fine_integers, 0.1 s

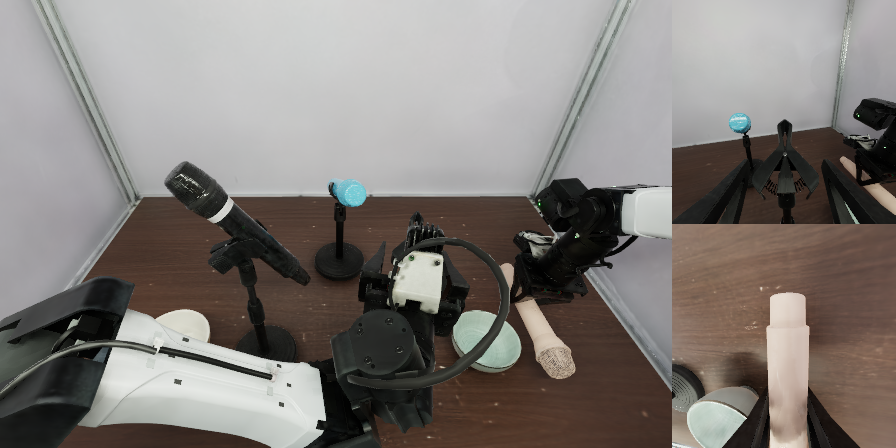R 324 -338 68, 16 16 -97, -5 -98 -17, 32. L 240 -94 259, 97 -21 12, -21 -98 -3, 74. Camera -86 8 581, 77 -1 -63, -1 -100 0
32397,-33751,6797,-29663,898,-2353,3202,24019,-9417,25900,19854,-2467,22396,7432

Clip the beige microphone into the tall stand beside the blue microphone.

32388,-33774,9494,-29557,864,-2779,0,24012,-9420,25898,19854,-2446,22407,7525
